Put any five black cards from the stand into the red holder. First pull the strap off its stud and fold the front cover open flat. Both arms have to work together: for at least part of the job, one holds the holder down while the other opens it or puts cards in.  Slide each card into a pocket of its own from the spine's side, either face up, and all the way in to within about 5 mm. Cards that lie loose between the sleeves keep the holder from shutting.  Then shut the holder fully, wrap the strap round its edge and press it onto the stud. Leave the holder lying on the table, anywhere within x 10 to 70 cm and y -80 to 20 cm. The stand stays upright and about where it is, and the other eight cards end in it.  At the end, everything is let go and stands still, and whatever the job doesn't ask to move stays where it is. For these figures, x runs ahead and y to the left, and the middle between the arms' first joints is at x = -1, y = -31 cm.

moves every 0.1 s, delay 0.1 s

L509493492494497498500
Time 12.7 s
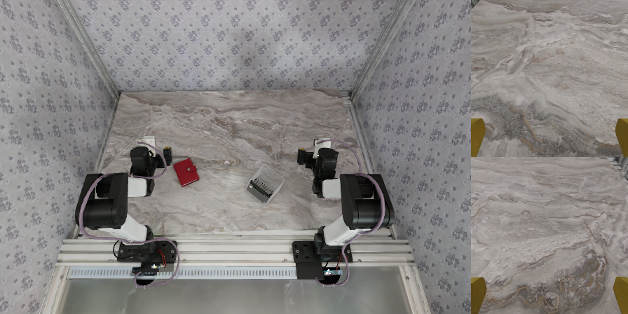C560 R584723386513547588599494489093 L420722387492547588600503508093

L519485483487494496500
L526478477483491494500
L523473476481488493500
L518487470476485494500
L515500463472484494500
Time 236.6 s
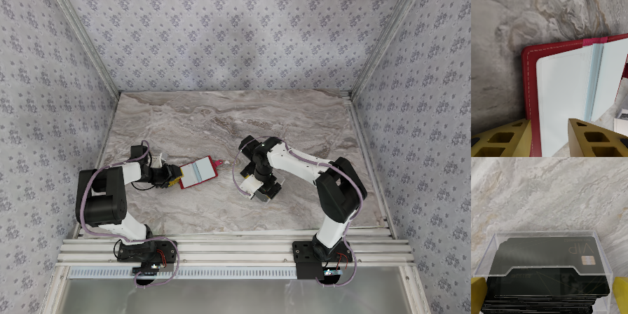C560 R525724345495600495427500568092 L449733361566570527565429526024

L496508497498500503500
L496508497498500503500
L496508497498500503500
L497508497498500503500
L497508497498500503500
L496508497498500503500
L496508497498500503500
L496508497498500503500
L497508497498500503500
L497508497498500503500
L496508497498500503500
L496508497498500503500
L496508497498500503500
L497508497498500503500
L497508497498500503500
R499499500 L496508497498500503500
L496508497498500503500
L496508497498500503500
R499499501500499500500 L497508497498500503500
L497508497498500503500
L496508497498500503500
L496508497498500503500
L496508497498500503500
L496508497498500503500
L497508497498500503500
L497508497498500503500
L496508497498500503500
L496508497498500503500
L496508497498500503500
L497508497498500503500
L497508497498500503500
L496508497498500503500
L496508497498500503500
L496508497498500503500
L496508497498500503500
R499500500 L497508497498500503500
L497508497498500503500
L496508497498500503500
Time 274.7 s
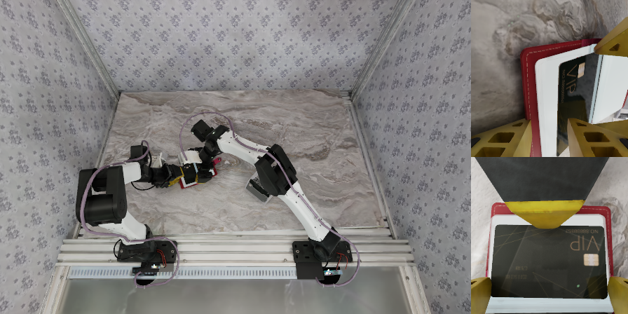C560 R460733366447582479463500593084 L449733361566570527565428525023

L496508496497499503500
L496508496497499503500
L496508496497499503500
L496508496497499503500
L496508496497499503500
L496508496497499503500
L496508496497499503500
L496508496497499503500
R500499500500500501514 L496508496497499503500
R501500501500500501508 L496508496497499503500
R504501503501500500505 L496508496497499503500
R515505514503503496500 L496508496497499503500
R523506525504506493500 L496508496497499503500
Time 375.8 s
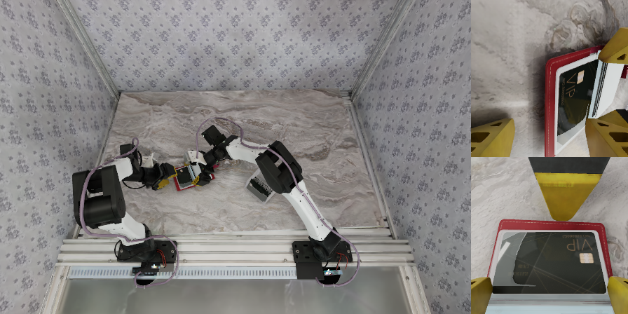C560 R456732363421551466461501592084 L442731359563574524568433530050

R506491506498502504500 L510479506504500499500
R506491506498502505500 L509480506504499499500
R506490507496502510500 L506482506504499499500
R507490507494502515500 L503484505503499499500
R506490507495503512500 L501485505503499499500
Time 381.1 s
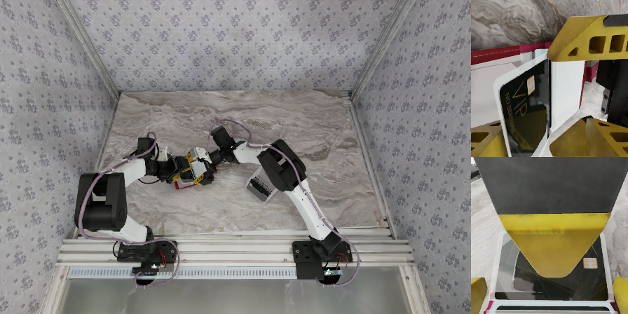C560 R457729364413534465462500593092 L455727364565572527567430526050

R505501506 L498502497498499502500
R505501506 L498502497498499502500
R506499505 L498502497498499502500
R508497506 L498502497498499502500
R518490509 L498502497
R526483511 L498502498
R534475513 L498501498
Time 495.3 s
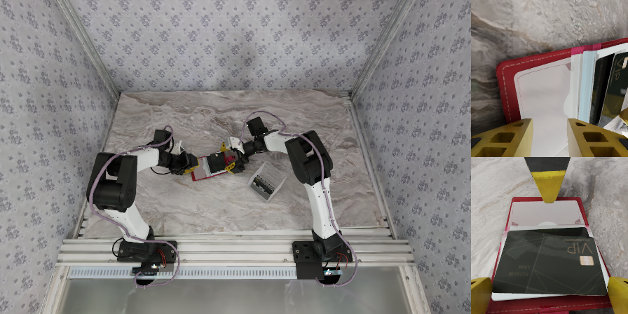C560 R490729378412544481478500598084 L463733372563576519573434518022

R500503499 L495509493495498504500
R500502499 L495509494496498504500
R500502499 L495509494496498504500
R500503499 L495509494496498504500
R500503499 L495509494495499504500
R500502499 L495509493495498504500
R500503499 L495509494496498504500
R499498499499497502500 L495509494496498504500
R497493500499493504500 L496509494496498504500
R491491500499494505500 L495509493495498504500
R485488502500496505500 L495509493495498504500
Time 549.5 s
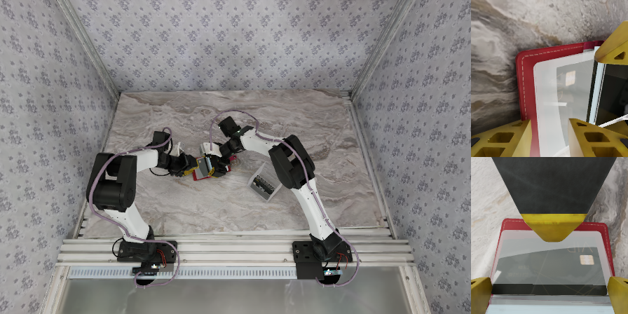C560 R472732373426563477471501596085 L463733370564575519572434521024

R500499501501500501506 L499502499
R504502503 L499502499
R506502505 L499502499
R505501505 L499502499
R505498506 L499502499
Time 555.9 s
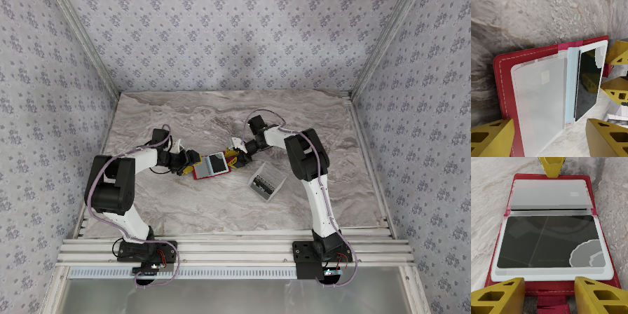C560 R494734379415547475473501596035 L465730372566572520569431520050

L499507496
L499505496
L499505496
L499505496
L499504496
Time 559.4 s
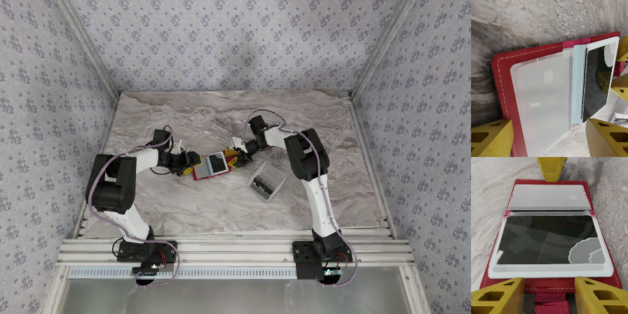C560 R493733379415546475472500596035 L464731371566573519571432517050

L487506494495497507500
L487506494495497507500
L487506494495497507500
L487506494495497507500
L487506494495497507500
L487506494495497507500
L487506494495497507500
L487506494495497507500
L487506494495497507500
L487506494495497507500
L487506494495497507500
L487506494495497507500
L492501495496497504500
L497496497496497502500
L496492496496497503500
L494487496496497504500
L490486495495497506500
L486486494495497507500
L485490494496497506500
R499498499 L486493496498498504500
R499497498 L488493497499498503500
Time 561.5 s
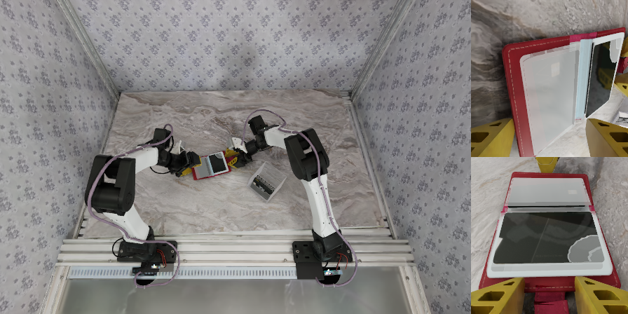C560 R494734380416549476473500596035 L463731369561577516575437521050

R498496498498499503500 L492492502
R499496498498499503500 L495492508505499499500
R499496498498499503500 L495492508505499499500
R498496498499499503500 L496494508505499499500
R498496498499499503500 L496496508504499499500
R498496498499499503500 L496496507504499499500
R499496498499499503500 L496496507504499499500
R499497499 L496496507504499499500
R499498499 L496496507504499499500
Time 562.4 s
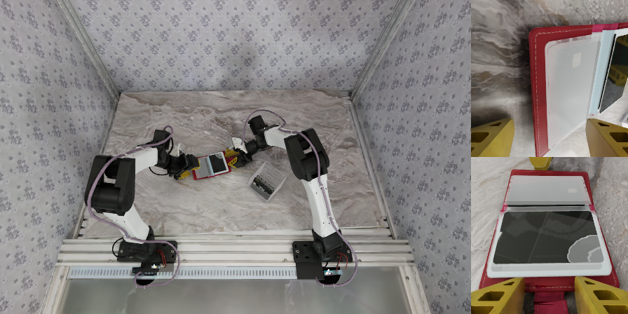C560 R494734380416548476472499596035 L462732367559579514576439523050

L496496507504499499500
L496496507504499499500
L496496507504499500500
L496496507504499500500
L496496507504499500500
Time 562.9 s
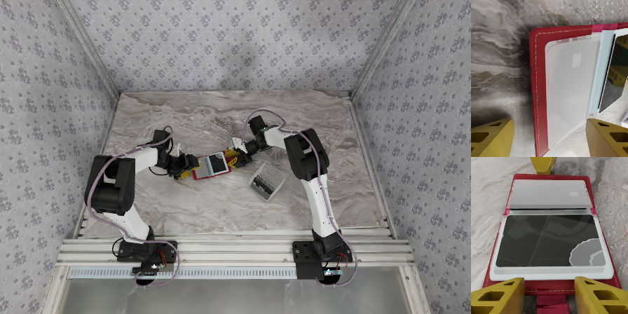C560 R493734379415546475472500596035 L462732367560579514576439523050

L496496507504500499500
L497496507504500499500
L497496507504500499500
L496496507504499500500
L498497506504499500500
L500497505504498500500
L501498505504498499500
L501498506504498500500
L502498507503498500500
L504498507503498500500
L506498508503499500500
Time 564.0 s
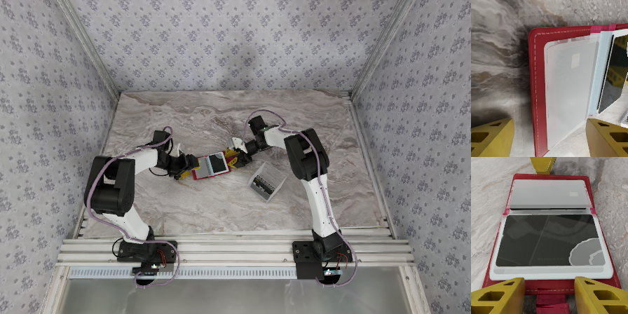C560 R493734379415546475472500596035 L462732367560579516575438523050

L506498508
L506498507
L507498507
L507498507
L507498507
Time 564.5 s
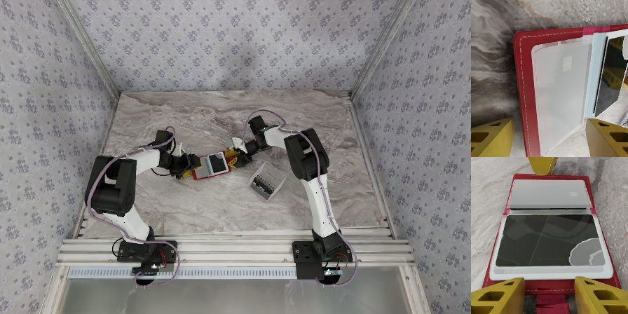C560 R493734379415546475472500596035 L464732368559579516576438522050

L504498507
L503498506
L502498506
L502498506
L502498506
L502498506
L502498506
L502498506
L502498506
L502498506
L502498506
L502498506
L502498506
L504497507501499498500
L505496509501499497500
L507492510502499496500
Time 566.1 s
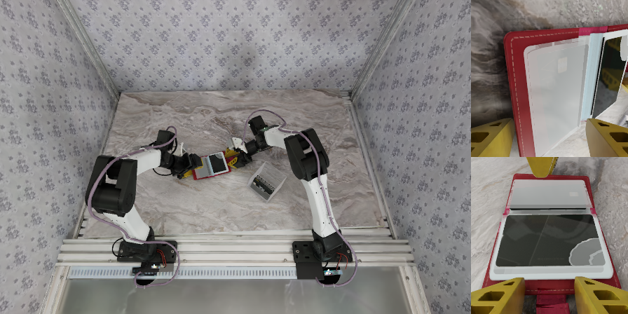C560 R493734379415546475472500596035 L465732368559579517576438522050

L508489510502499496500
L511482511503499494500
L514475512504499492500
L517468513505500491500
L520462516506500489500
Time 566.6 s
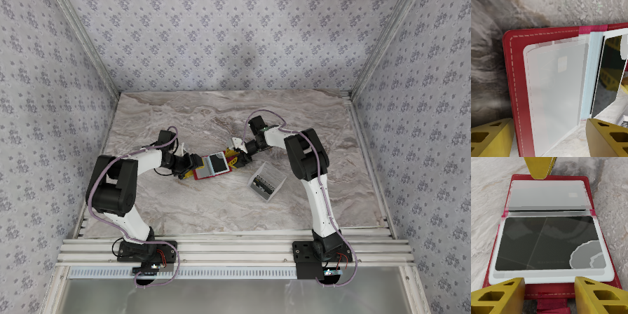C560 R494734379415546475472500596035 L466732368560579516575438524050

L525456519507500487500
L530450522509500484500
L534447527512500482500
L536447530514500480500
L537449533516500480500
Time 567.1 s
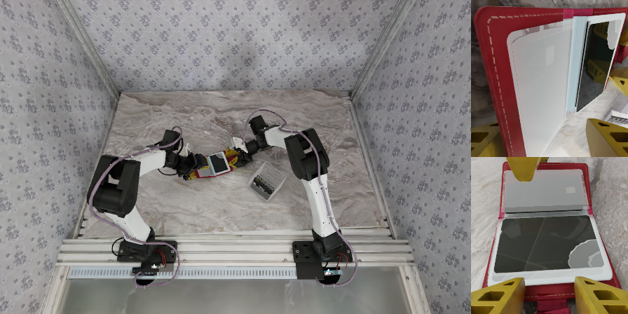C560 R494734380415546476472500596035 L472730367564576513571436527050

L537452534516500480500
L529456531515500483500
L526463529513500484500
L524467527512500485500
L525469525512501486500
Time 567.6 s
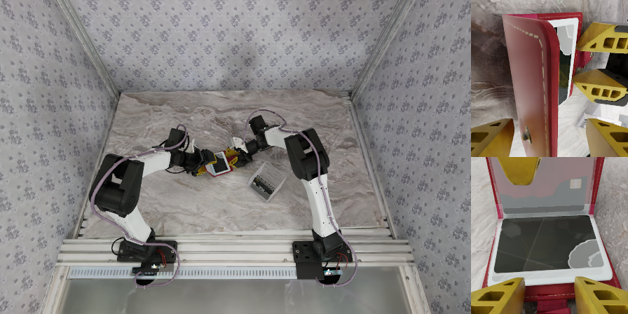C560 R494734380415546476472500596035 L480726370571569518564428526050

L522469523512501487500
L520470521512502488500
L520471521512502489500
R499501498 L521473520512503490500
R499501498 L522475520513503490500
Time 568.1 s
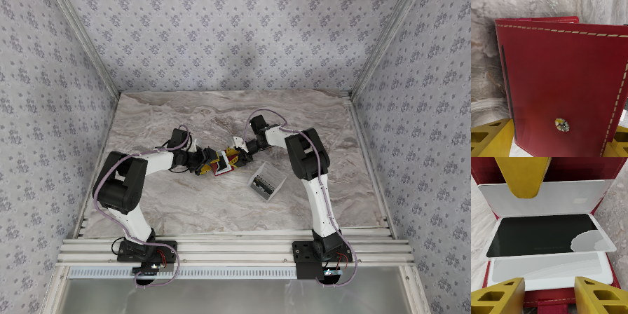C560 R494734381415546476473499596035 L483727372572566519561425527051

R499502498 L523477520512503490500
R499502497 L522477519512503491500
R498502497 L521477518512504491500
R498502496 L520476518512504492500
R498502496 L520476518512504492500
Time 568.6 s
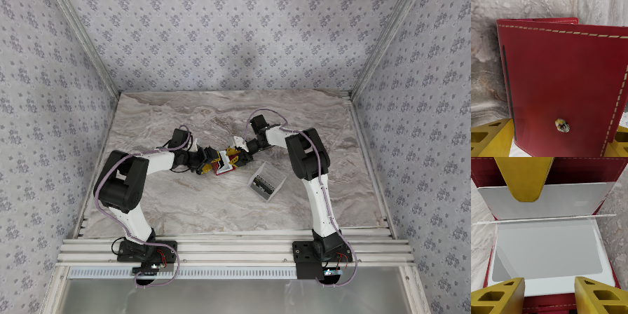C560 R495734381415546477473499596035 L483727373573565520560425527051

R498502496 L520476518512504492500
R498502496 L520476518512504492500
R498502496 L520476517512504492500
R498502497 L520476517512504492500
R499502497 L520476517512504492500
R499502497 L520476518512504492500
R498502497 L520476517512504492500
R499502497 L520476518512504492500
R499502497 L520476518512504492500
R499502497 L520476517512504492500
R499502497 L500500500500500500500
R499502497
R499502497
R499502497
R499499498 L500495499
R499495499 L499491499
R501492501 L496485500
R503487503 L494479502
R507486504 L493475503
R510486506 L494472504
R514485510 L496469506502501498500
R516485513 L497467509504500497500
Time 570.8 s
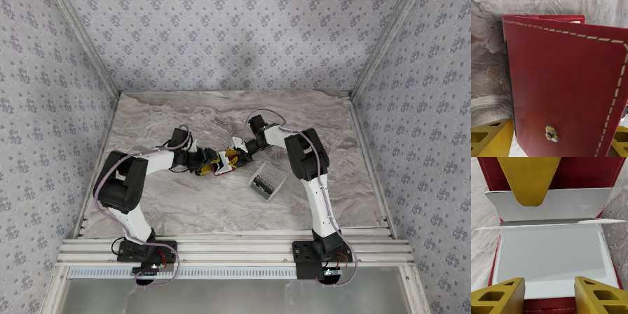C560 R494733379416547474471500596035 L482727371572568517562427530051

R518486516500503501500 L498464511506500497500
R519487517500503501500 L498462514507500496500
R520488518501504501500 L499459516508500496500
R520489519501504502500 L500459518510501495500
R519491517500504502500 L501460519511501495500
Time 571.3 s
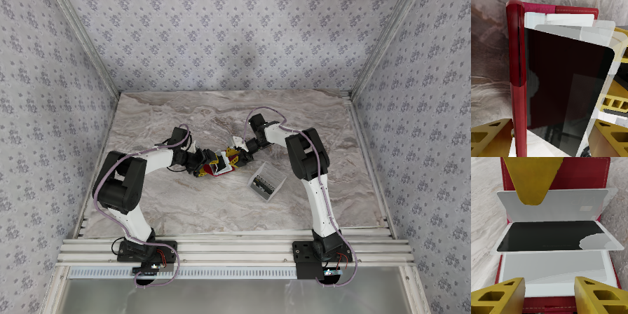C560 R495732379417548473469500595035 L481727369570571512564431535051

R516491516500504502500 L502460520512501494500
R514491516500504502500 L502460521512500494500
R514490516500504502500 L502460521513500494500
R514490516500504502500 L502460521513500494500
R512492513500503502500 L503463519512501494500
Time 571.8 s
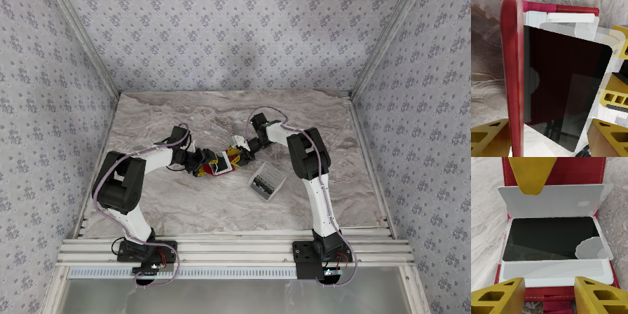C560 R498731381416548474471500596035 L480724371570570514563430534051

R507495507 L504472513509501495500
R501497500 L504486505505501496500
R498498498 L503498500
R498499498
hold
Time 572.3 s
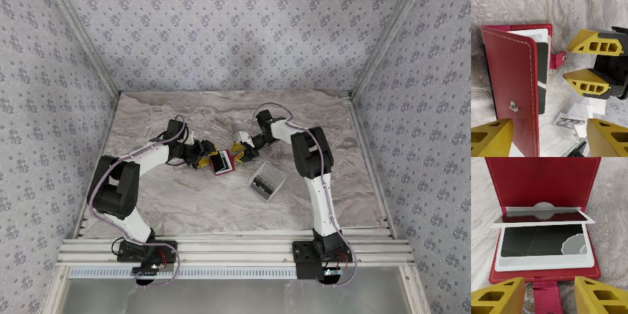C560 R500729383415547476473500596035 L481717374573566519560425527051

L500503499
L500504499
L499504498
L499504497
L499504497
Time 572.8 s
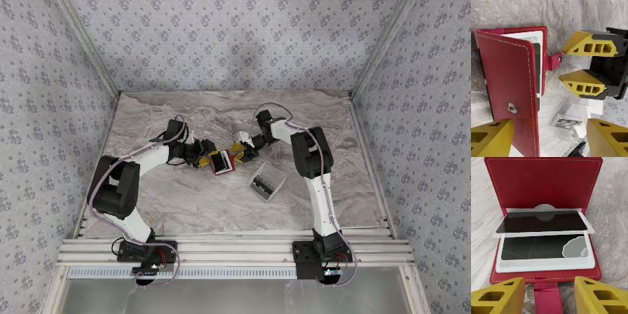C560 R500729383415546476472500596035 L481717375574565520560424526051

L499503498
hold
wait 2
R499505500500498500500 L502501499503501502500
R498510499500496500500 L504500498508503503500
R498513497500497499500 L506501500507503504500
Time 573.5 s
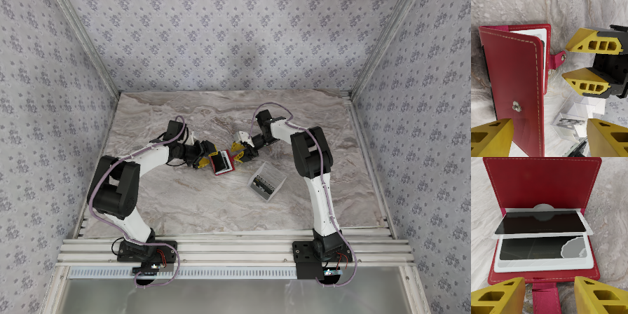C560 R500730384415546475471499596035 L481718374573565520560424526051

R498513494 L507499503506502505500
R497509493 L508498506505501505500
R497509494 L508498507505501505500
R498508495 L510497510504500505500
R499508496 L512497512504500505500
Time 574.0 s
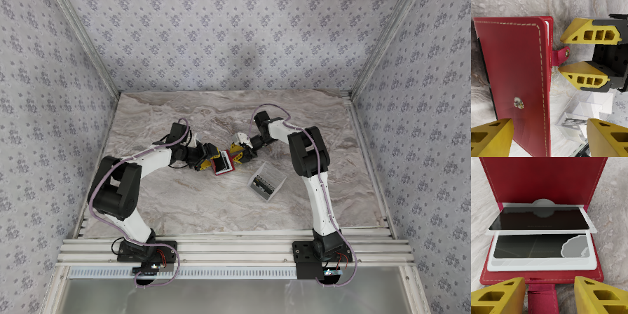C560 R499732384416547474470499595035 L483719373572567520563426524051

R500508496 L514498514503500505500
R500507496 L512501513501499505500
R500507496 L510505511499499505500
R501507496 L509508509499498505500
R501505497 L509509508498498506500
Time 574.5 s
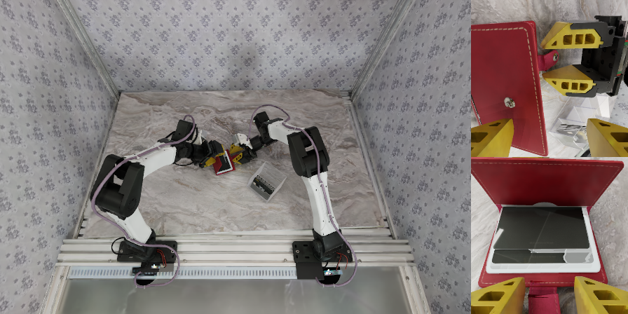C560 R498733383416546473469499595035 L488717375571568521565426520051

R501503499 L509509508498498506500
R501502500 L507507509499498505500
L504507507499498504500
L502507506498499504500
L502506506499499504500
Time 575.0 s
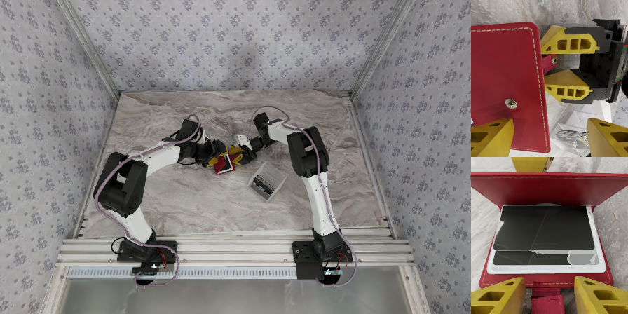C560 R498734383416546473469499595035 L490718376569569521566428520051

L502506506499499504500
L501506504499499503500
L501505503498499503500
L500504501
hold
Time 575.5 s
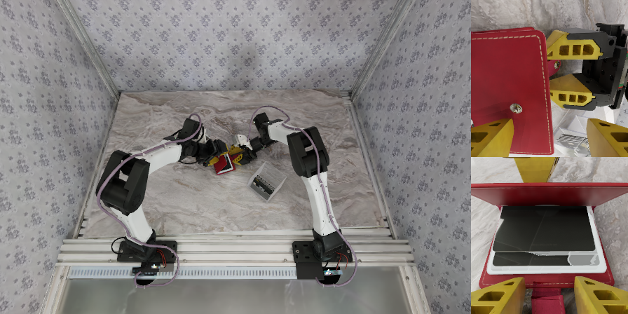C560 R499734383416547473469499595035 L491719377567571521568429521051

hold
hold
hold
hold
hold
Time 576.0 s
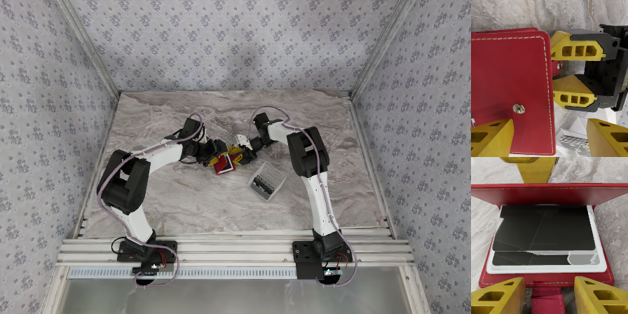C560 R499734383416547473470499595035 L490720377566572521568431522051

L498503500500500500495
L496507500500500501495
L494511500500500502492
L492514499499500503492
L491516499499501504492
L491517498500501504492
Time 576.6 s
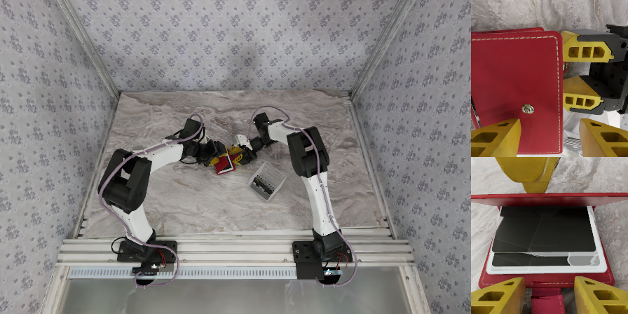C560 R499734383416547473470499595035 L490722377565573520569432523039

L493517500500501504492
L495515501500501504492
L496516502500501505492
L498515503501501505492
R504500502 L499512504501501504492
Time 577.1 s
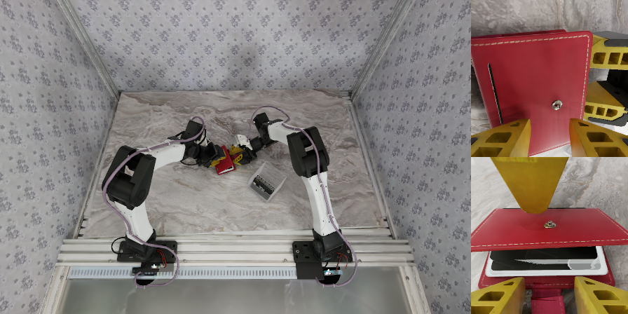C560 R499734383416547473470499595035 L489727377562576518572435526025

R508500504 L498510504502501504492
R509499504 L499507503502502503492
R509497505 L499505503502502502493
R510496507 L499505503502502501494
R511496508 L499506502502502501495
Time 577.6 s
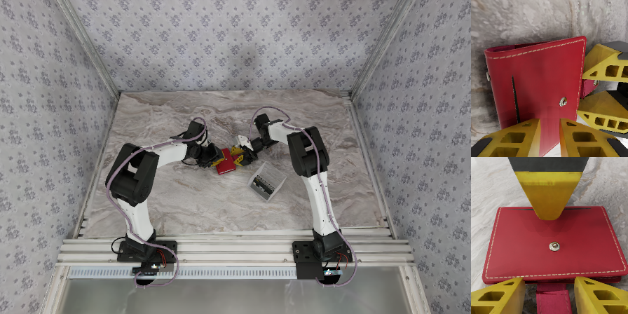C560 R500735382416547472469501595035 L489730378560578518574438527010

R510496508 L499505502502502501495
R508496507 L499506502503502501500
R505496507 L499507502503502501500
R503496507 L498507502503502501500
R503496507 L499507502503502501500
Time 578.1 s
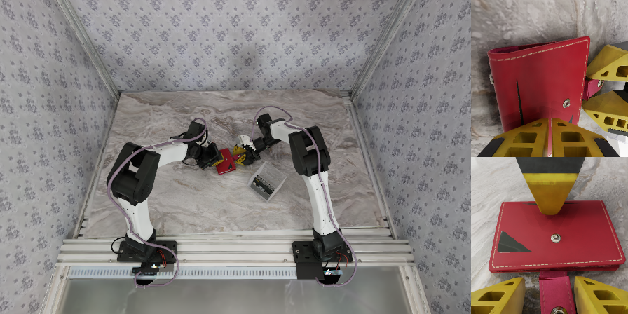C560 R502735382416547472469502595035 L489731378559579518574438527000

R503496507 L499507502503502501500
R503497506 L498507501503502501500
R502497504 L498506501
R500497502 L498507501
R499498500 L498506500
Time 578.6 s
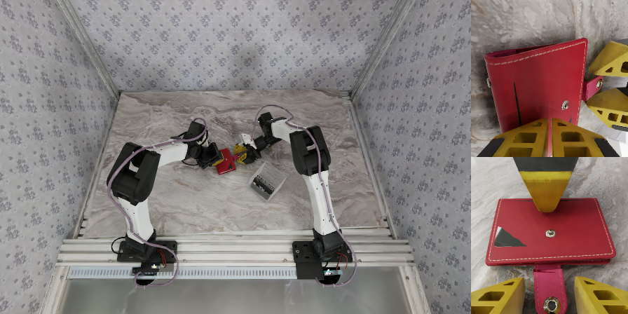C560 R503734384416547473469500595035 L489731379560578518574438525000

R499498500 L498506499
R499498500 L497506497
R499498500 L497506496
L497506496
R499498500 L497506496
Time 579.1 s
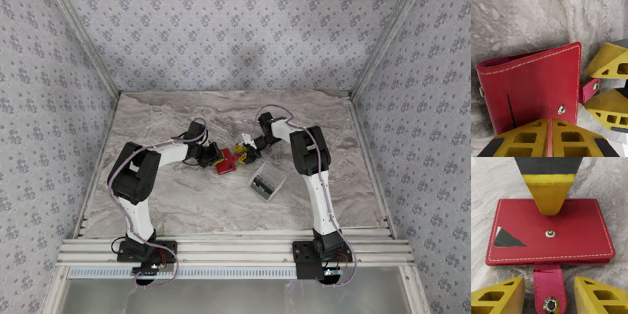C560 R503734384416547473469500595035 L490731380560577520574436522000

L497506495497499501500
L497505495497499501500
L497505495497499501500
L497505495497499501500
L497505495497499501500
R501499501500498501500 L497505495497499501500
R503499502500497501500 L497505495497499501500
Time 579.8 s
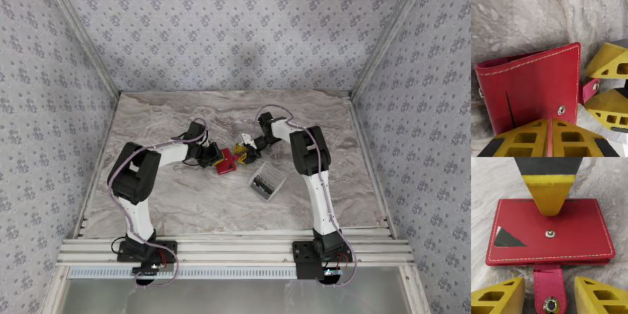C560 R503734384416547473469500595035 L490731380561577520574436522000

R505501501500495500500 L497505495497499501500
R508507497498495500500 L497505495497499501500
R508509495497496499500 L497505495497499501500
R507509494496498499500 L498505494497499501500
R506508495496499499500 L498505494497499501500
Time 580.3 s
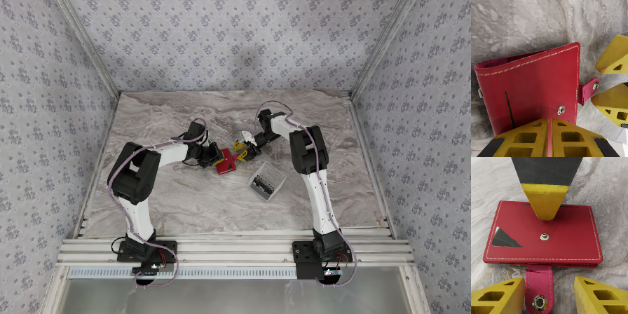C560 R503732386417547470464497593035 L490731380561577520574436521000

R504507496497499499500 L497505495497499502500
R503507497 L496505495497499502500
R503507498 L496505495497499502500
R503507498 L496505495497499502500
R502504499 L497505495497499502500
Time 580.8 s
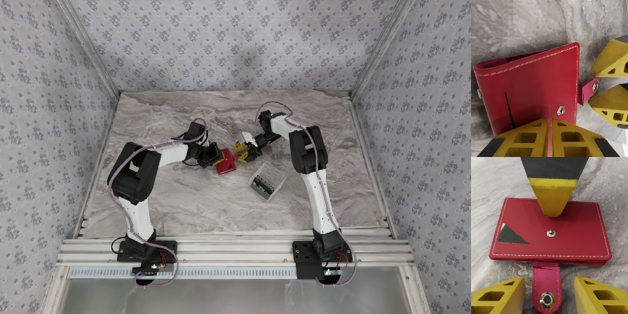C560 R504734385418547468463499593035 L490731380561577520574436521000

L497505495497499502500
L497505495497499502500
L496505496497499502500
L496505496497499501500
L497504496497499501500
L498504496
L498504496
L498504496
L498504496
L498504496
L498504496
L498504496
L498504496
R500500500500500500495 L498504496
R500500500500500500495 L498504496
R500500500500500500495 L498504496
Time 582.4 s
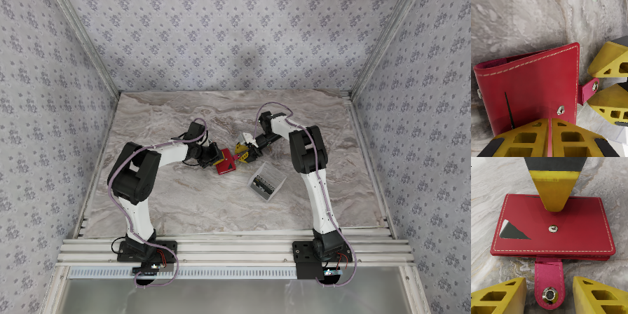C560 R504734385418547468463500593032 L490731380561577520574436521000

R500500500500500500495 L498504496
R500500500500500500495 L498504496
R500500500500500500495 L498504496
R500500500500500500495 L498504496
R500500500500500500495 L498504496
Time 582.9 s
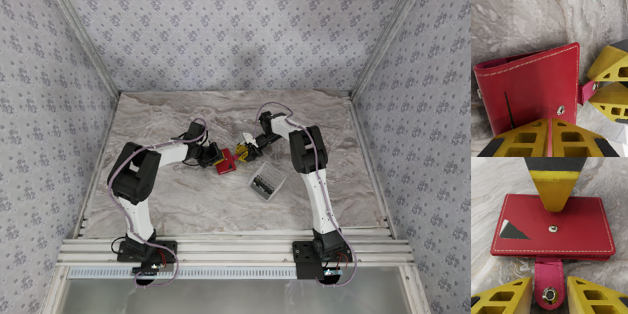C560 R504734385418547468463500593024 L490731380561577520574436521000

R500500500500500500495 L498504496
R500500500500500500495 L498504496
R500500499500500500495 L498504496
R500500499500500500495 L498504496
R500500499500500500509 L498504496
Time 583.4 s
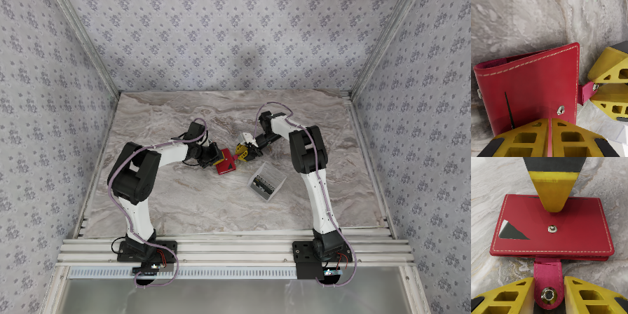C560 R504734385418547468463499593020 L490731380561577520574436521000

L498504496
L498504496
L498504496
L498504496
L498504496
L498504496
L498504496
L498504496
L498504496
L498504496
L498504496
L499504496
L499504496
L498504496
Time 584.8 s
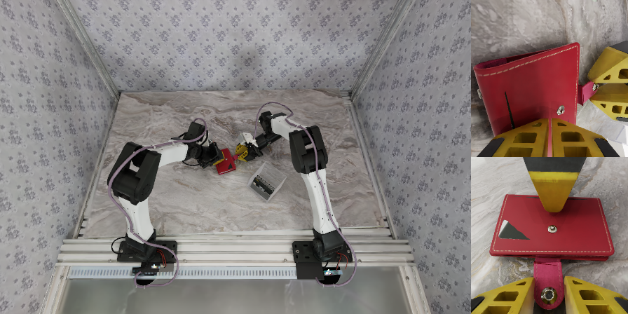C560 R504734385417546468463499593020 L490731380561577520574436521000

L498504496
R500498500 L498504496
R500496500 L498504496
R499493499500501498500 L498504496
R498489499501501497500 L498504496
R496487499501502496500 L498504496
R494484499502503494500 L498504496
R492483498502503493500 L498504496
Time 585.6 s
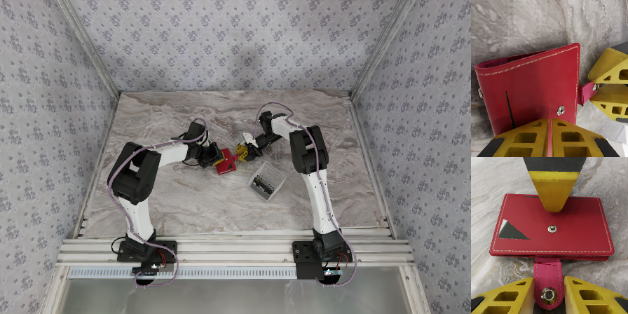C560 R505734385418549470465499594020 L490731380561577520574436521000

R489481498502504493500 L498504496
R485481498502504495500 L498504496
R482480497502505496500 L498504496
R479481496502505497500 L498504496
R475481496502504497500 L498504496
